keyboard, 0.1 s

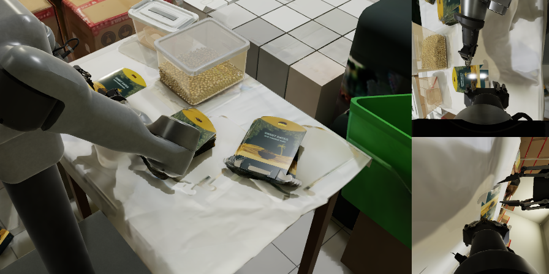R -293 1025 1201, -8 50 86, -45 -79 42, 0. L -403 1000 1182, 29 93 24, -72 38 -58, 64. Camera 1033, 0 71 70, 100 0 0

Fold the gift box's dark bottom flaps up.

R> r1 L> a1 f1 w1 x7
